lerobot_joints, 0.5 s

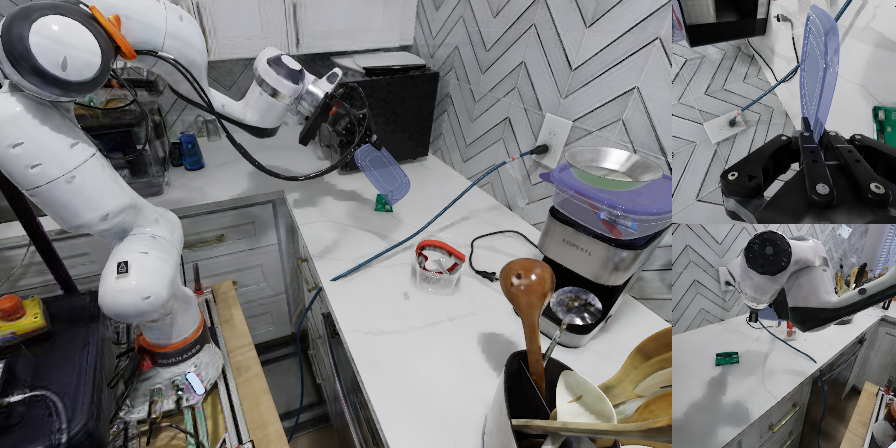R joints -11 -18 36 -131 -53 132 19, 554 132 239, 63 -51 -58, -31 53 -79, 9. Camera 114 -567 578, 34 74 -57, 90 -43 -2
{"j1.pos": -10.9, "j2.pos": -18.4, "j3.pos": 36.0, "j4.pos": -131.2, "j5.pos": -53.3, "j6.pos": 131.7, "j7.pos": 19.5, "grip.pos": 10}

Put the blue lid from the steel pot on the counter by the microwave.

{"j1.pos": -11.5, "j2.pos": 4.5, "j3.pos": 50.2, "j4.pos": -121.1, "j5.pos": -76.9, "j6.pos": 114.4, "j7.pos": 43.4, "grip.pos": 0}
